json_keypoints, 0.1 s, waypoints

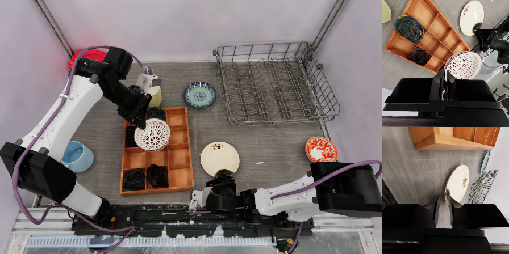R 136 -106 24, 69 35 -63, 68 -1 74, 22. L 260 154 227, 7 -45 -89, -67 -69 30, 4. Camera -114 -8 855, 50 1 -87, -1 -100 -2
{"right": {"points": [53.1, -148.6, 99.4, 122.1, -106.3, 8.3, 150.4, -106.7, 39.3]}, "left": {"points": [251.5, 208.1, 333.5, 251.5, 145.8, 230.2, 267.7, 162.4, 223.0]}}

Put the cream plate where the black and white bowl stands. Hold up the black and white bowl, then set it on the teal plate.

{"right": {"points": [56.1, -147.4, 99.5, 124.4, -104.4, 8.3, 152.8, -104.6, 39.1]}, "left": {"points": [251.5, 208.1, 333.5, 253.0, 147.2, 229.6, 266.3, 160.9, 223.7]}}
